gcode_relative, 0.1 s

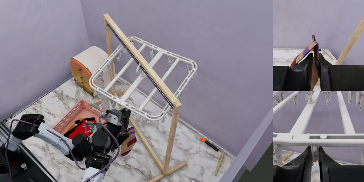R 397 -152 446, 93 24 29, 24 -97 3, 13. L 379 -151 276, 89 -30 33, -41 -85 34, 12. Camera -86 -638 1371, 48 43 -76, 67 -74 0

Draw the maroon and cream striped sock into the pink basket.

T1 G91 G1 X-0.1 Y-0.4 Z0.3 A0.0 B0.0 C0.0 S4.1
T2 G91 G1 X-10.1 Y11.9 Z-1.9 A0.3 B1.7 C-1.5 S0.0
